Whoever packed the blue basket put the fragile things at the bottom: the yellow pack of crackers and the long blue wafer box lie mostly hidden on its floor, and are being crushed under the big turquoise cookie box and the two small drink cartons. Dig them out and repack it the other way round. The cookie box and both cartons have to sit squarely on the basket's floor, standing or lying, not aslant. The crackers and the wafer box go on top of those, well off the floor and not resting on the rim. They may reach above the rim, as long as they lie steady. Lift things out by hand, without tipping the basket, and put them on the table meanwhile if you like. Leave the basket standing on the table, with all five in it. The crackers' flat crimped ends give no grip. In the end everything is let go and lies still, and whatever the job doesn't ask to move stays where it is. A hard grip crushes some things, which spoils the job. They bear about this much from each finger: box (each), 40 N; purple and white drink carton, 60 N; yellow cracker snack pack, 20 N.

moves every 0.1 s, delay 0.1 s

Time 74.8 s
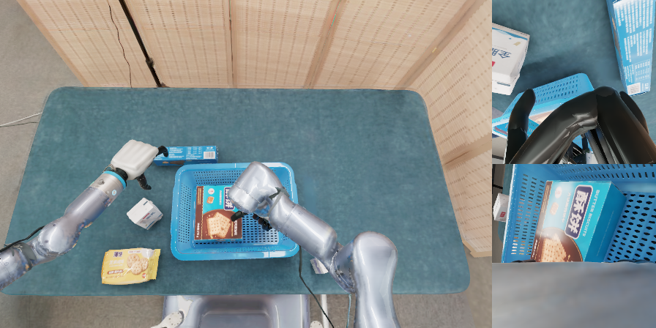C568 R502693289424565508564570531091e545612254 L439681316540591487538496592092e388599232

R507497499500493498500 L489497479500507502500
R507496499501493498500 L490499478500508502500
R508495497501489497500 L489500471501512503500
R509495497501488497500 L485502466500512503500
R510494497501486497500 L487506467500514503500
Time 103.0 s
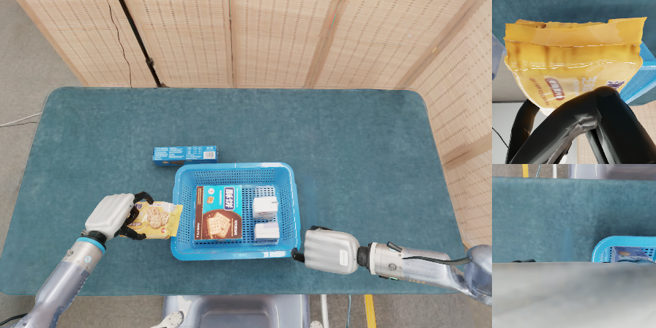C568 R546669266510599500401510496092e605574216 L443673284571571497504499600068e383587225

L535497515500501500500
L535497513500500501500
L535497512
L537497507500499502500
L537498503500498503500e538512532
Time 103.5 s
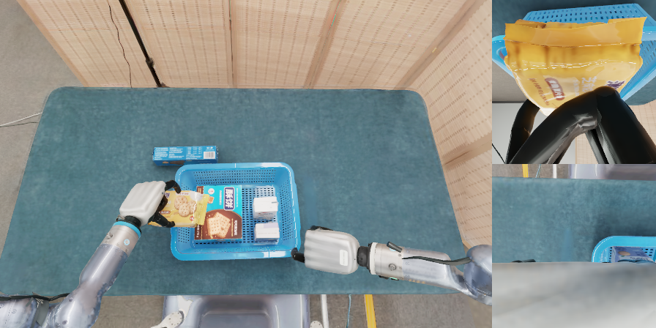C568 R546669266510599500401510496092e605574216 L460672291570572497504500600068e395592240

L537497500
L534502492500498502500
L532507487500497503500
L530508485500497503500
L520515487501497503500
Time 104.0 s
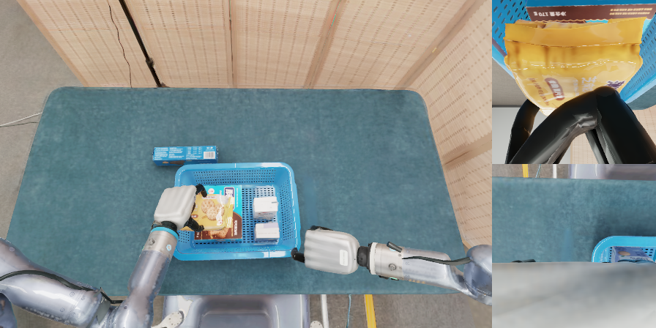C568 R546669266510599500401510496092e605574216 L477674287566575499500501600068e414602253

L511521488501497502500
L505522489500497502500
L504514493
L503511497
L501511500
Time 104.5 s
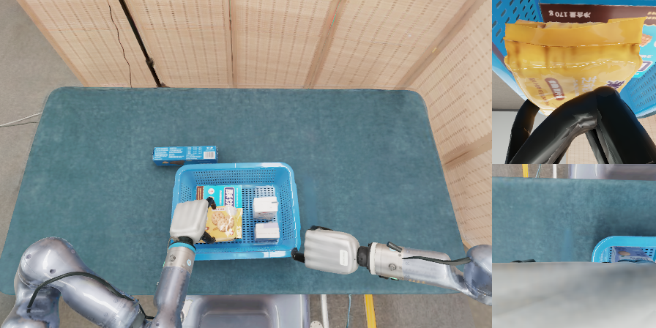C568 R546669266510599500401510496092e605574216 L482682282564577502496501600068e426614254

L500511501
L500510501
L500507501
L500507500
L500507500
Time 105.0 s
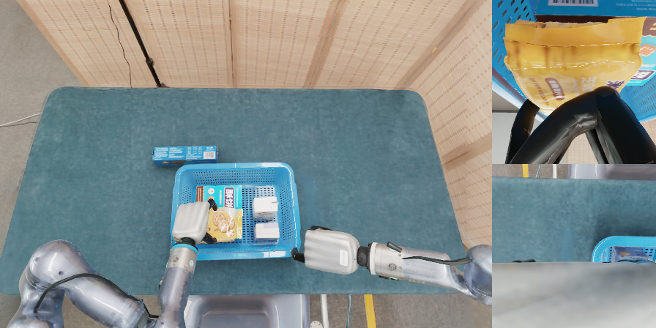C568 R546669266510599500401510496092e605574216 L482687282564577502496500600068e426617253

L500508500
L500507500
L500504500501500500534
L500501500500500500534
L499501500500500501515
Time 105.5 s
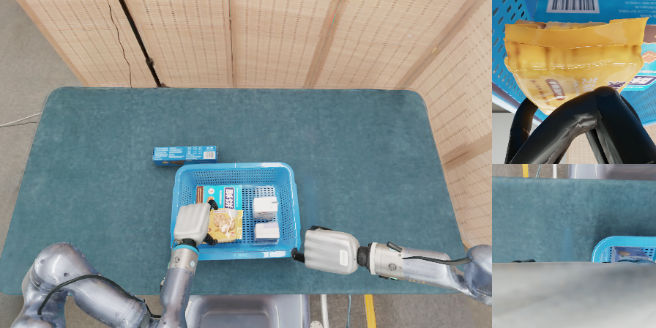C568 R546669266510599500401510496092e605574216 L482689282564576503496500600082e427618252

hold
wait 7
L500491500
L500482500
L501471502
L501466501
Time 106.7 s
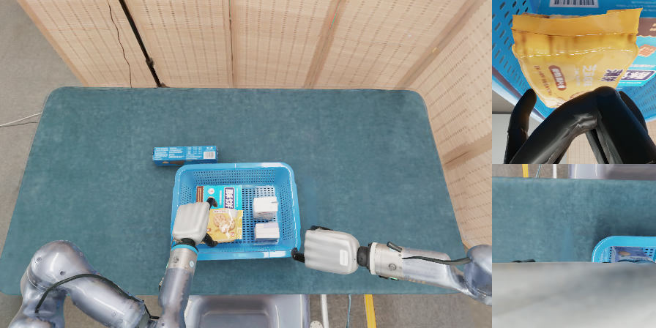C568 R546669266510599500401510496092e605574216 L482685282563577502496500600090e426616253

L495476515500500500491
L489488528500500501491
L487494531500499502493
L487497531499499502500
L487499533
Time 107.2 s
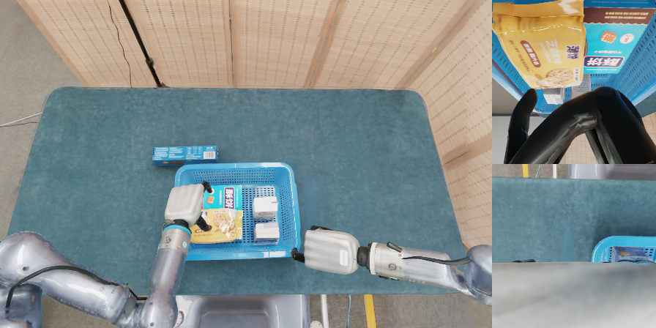C568 R546669266510599500401510496093e605574216 L478677292561579502496500600084e421605255

L485500535500500501500
L486501534500500501500
L486501534499500501500
L485501534499500502500
L491500520
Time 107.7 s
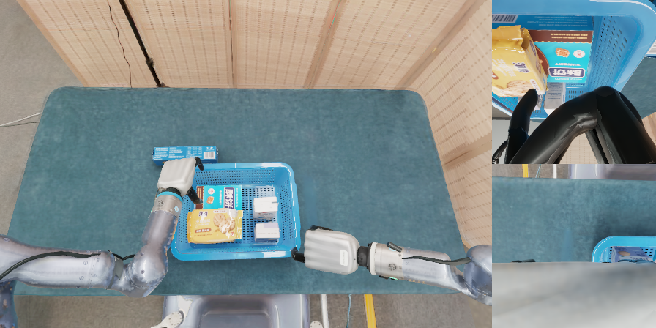C568 R546669266510599500401510496093e605574216 L471678309558581501497501600083e415598254

L492500520
L490502527499500500500
L484501535500499502500
L486503533
L488503533500500501500
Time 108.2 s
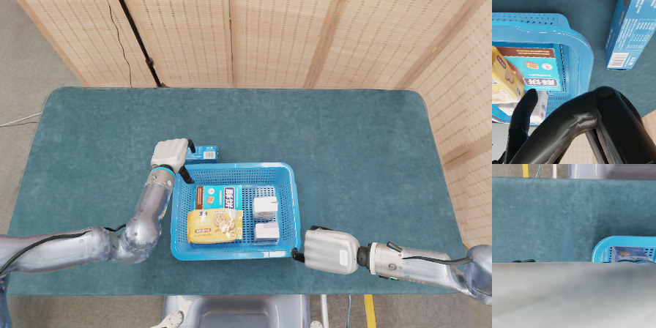C568 R546669266510599500401510496093e605574216 L465679323556583501496502600083e414595254

L487505533500500502500
L494503518
L494507517
L491513523499501501500
L487513526500500502500
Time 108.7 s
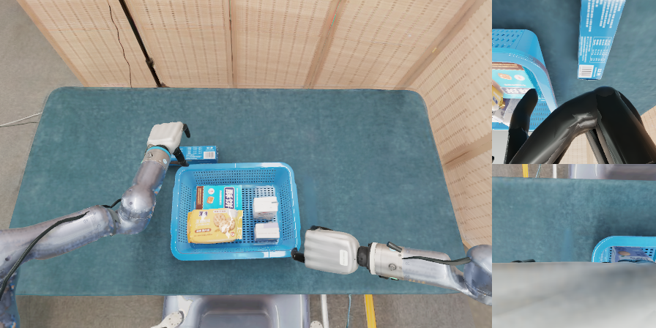C568 R546669266510599500401510496093e605574216 L459681336554584501496502600083e417597255

L493508516
L497512505500501501500
L498516501
L499517499500500501500
L497514499
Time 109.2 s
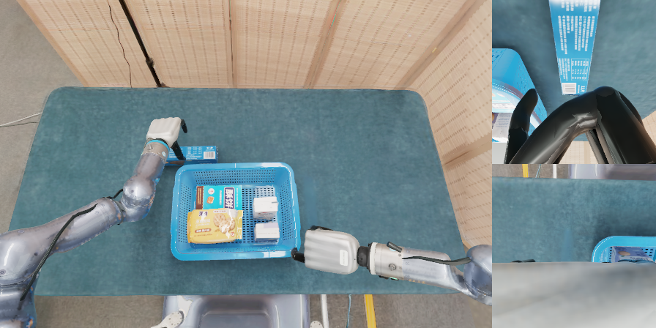C568 R546669266510599500401510496093e605574216 L456688342552585501496501600083e421603255

L497511499501500501500
L496509500
L497508500
L498507500500500501500
L498508499
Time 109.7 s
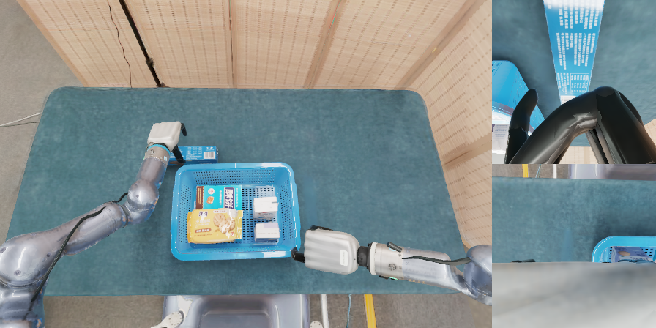C568 R546669266510599500401510496093e605574216 L455693342550586502496500600083e422607255

L499507499
L499504499
L499502500
hold
hold
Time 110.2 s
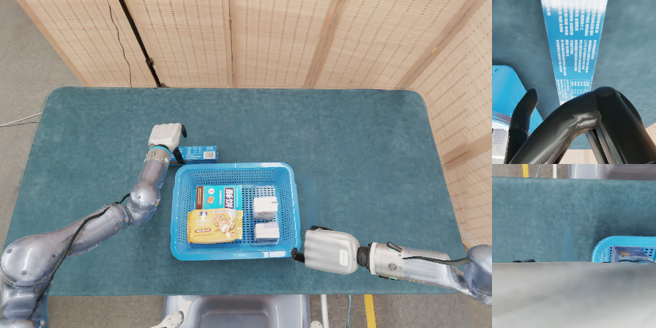C568 R546669266510599500401510496093e605574216 L454695342550587502496500600083e422609254

hold
hold
L499503499
L499506500
L500506500500501500500
L500506500
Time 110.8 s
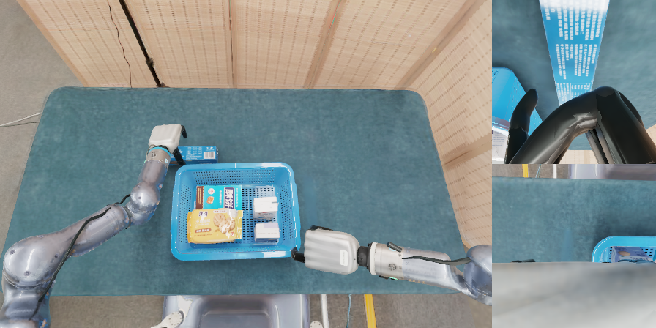C568 R546669266510599500401510496093e605574216 L454696342550587502497500600083e423610254

L499507500
L500507500
L501507500
L501507500
L500507500
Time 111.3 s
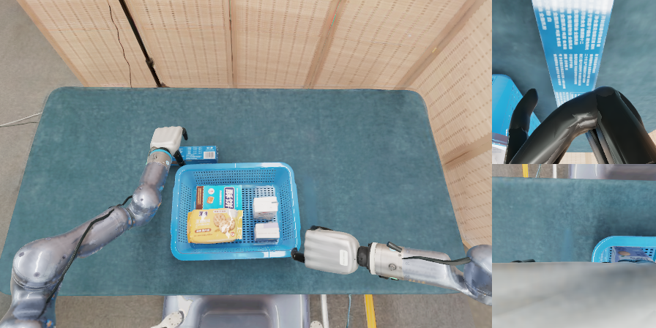C568 R546669266510599500401510496093e605574216 L454700342550587501497500600083e424613253

L500507500
L500507500
L500507500
L500507500
L500507500
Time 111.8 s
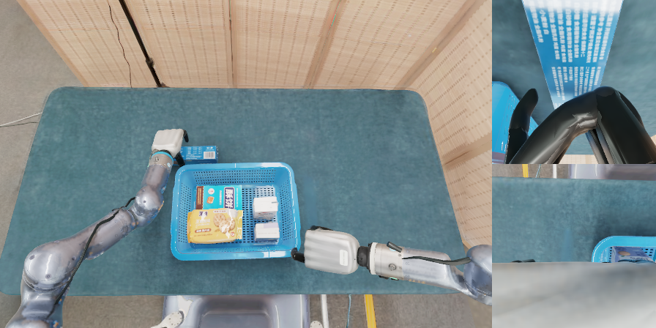C568 R546669266510599500401510496093e605574216 L454703342550587501497500600083e426616253

L500507500
L500504500
hold
hold
hold
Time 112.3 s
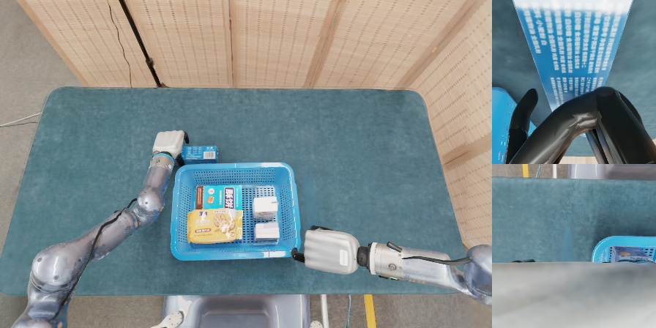C568 R546669266510599500401510496093e605574216 L454705342550587501498500600083e427618252

L500500500500500500460
L500500500500500500460
L500500500500500500477
L500500500500500500491
L500500500500500500494
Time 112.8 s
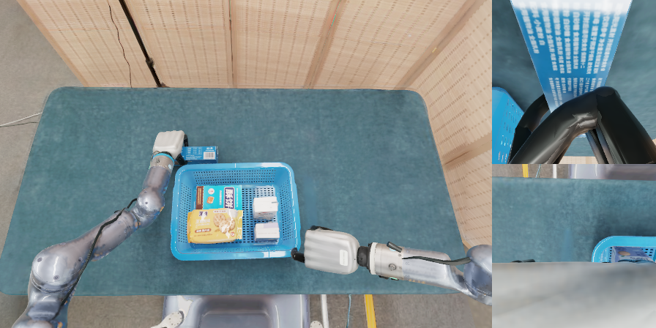C568 R546669266510599500401510496093e605574216 L454705342550587501498500600041e427618252

L500500501500500500494
L500500501500500500494
L500490500500500500504
L501481500
L498469502
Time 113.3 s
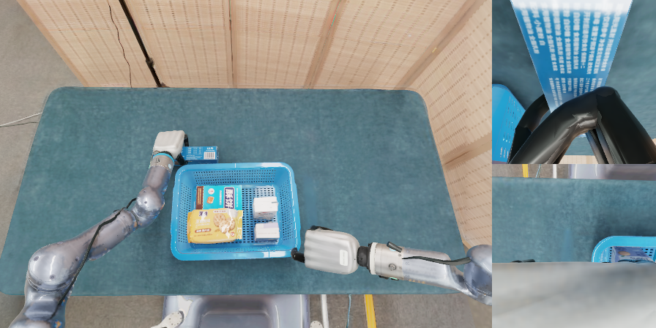C568 R546669266510599500401510496093e605574216 L455703341550587501498501600041e426616253

L499462502
L500475502
L500492501
hold
hold
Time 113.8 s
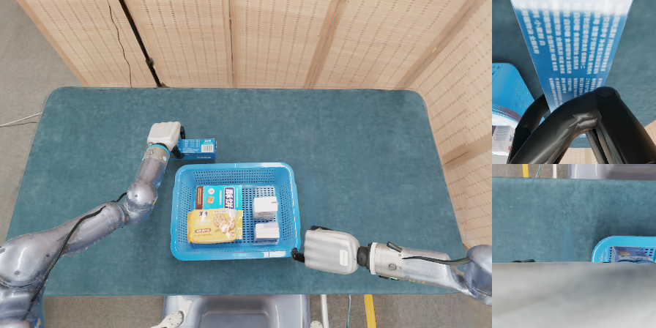C568 R546669266510599500401510496093e605574216 L454693342550587501497500600041e421607255

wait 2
L504487499500499500500
L508474498
L518462494501498500500
L525458488500497500500
L529466482500497500500
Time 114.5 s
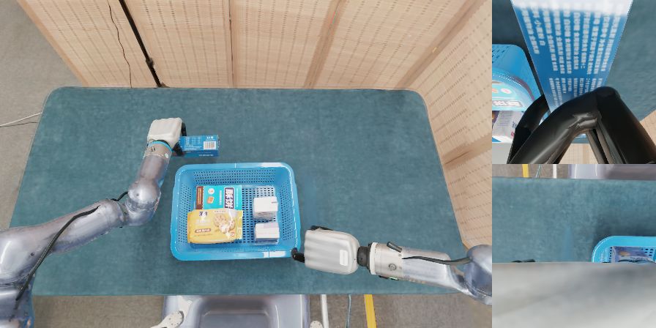C568 R546669266510599500401510496093e605574216 L458682339549587502495501600041e422599256

L527476480
L523484478500498500500
L524489478501498500500
L524494475501497500500
L525499472
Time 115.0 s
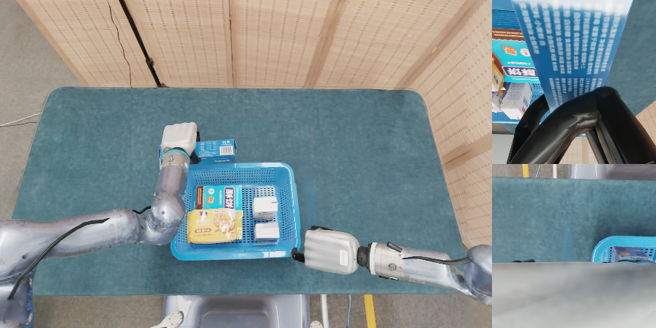C568 R546669266510599500401510496093e605574216 L471673328549587505490500600041e428591258

L525501472500498499500
L524502473
L524503472500498500500
L524506473500497500500
L524509472500497500500
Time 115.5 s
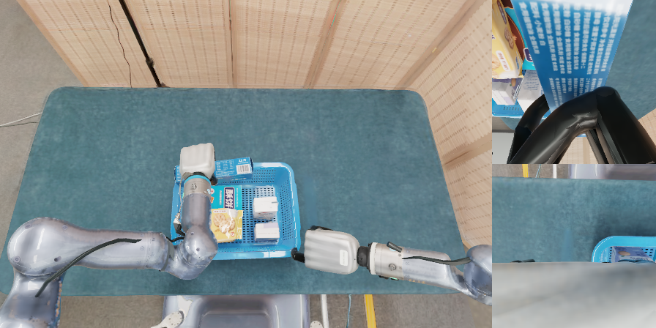C568 R546669266510599500401510496093e605574216 L483674314549587507486500599041e437594259

L518508478
L509517490
L502528499
L500530500
L500525500
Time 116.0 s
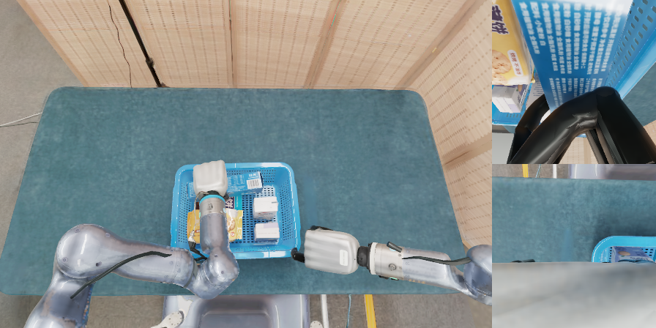C568 R546669266510599500401510496093e605574216 L488683308549587508484500599041e446602258

L500518501
L500514500
L500507501500500500523
L500503501500500500523
L500500501501499500510
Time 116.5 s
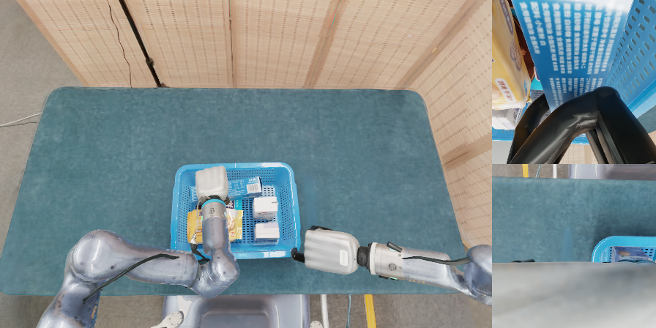C568 R546669266510599500401510496093e605574216 L489690307549587508484500599047e447607257

hold
hold
hold
L501491501
L501482501
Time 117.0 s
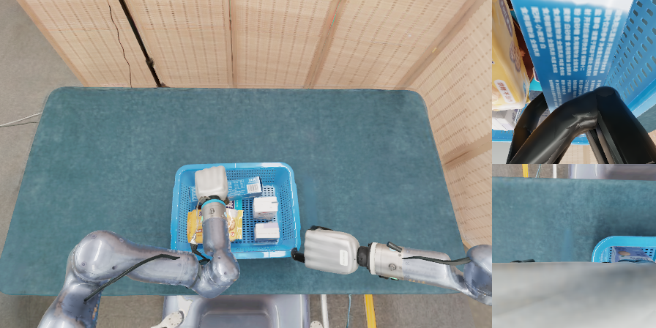C568 R546669266510599500401510496093e605574216 L488690307549587509483500599051e447606257

L500472501
L500467500
L487467498500500500540
L473469496500500500540
L461472496499499500523
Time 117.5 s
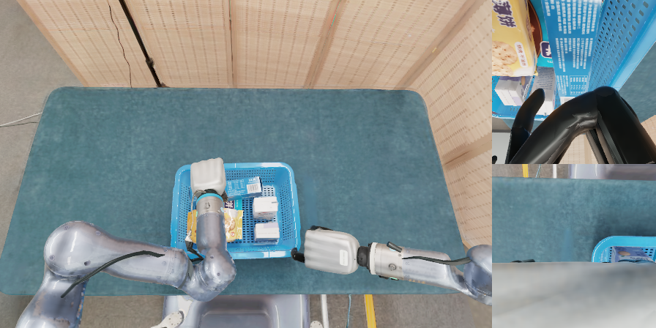C568 R546669266510599500401510496093e605574216 L486676307549587509484499599079e442597258

L459472496500499500509
L458473495500499500505
L459473495
L475485497
L492496498
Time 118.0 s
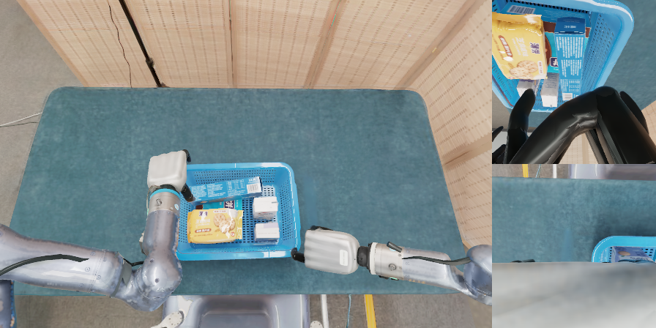C568 R546669266510599500401510496093e605574216 L466662305549587509483499599092e424584256

L501501497
hold
hold
hold
hold
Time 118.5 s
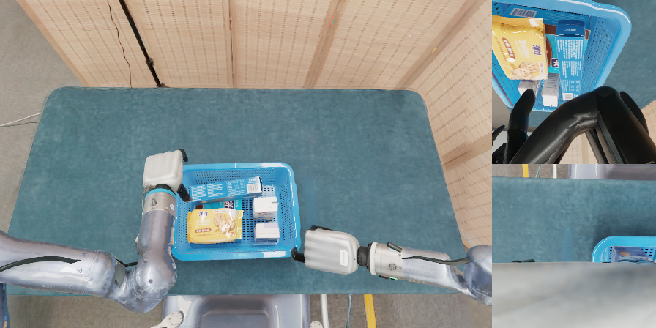C568 R546669266510599500401510496093e605574216 L466661305549587509483499599092e422583256

hold
hold
hold
hold
hold
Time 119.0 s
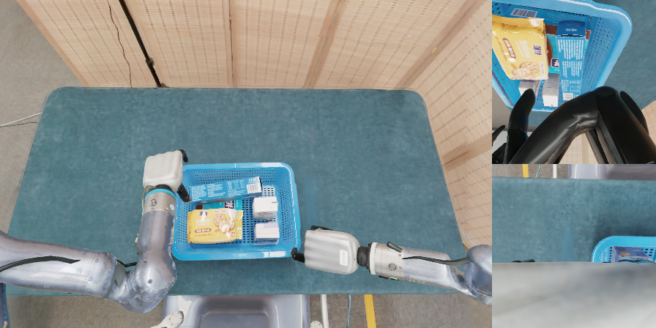C568 R546669266510599500401510496093e605574216 L466661305549587509483500599092e422583256

hold
hold
hold
hold
hold
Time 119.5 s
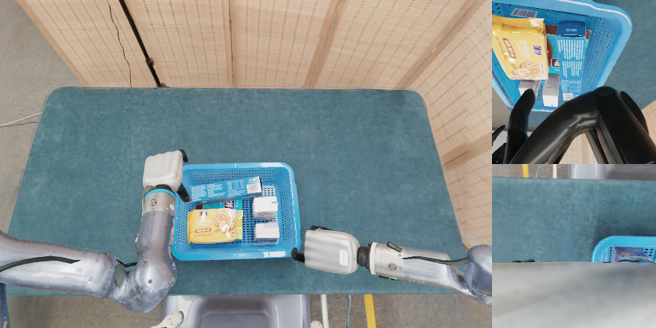C568 R546669266510599500401510496093e605574216 L466661305549587509483500599093e422583256

done
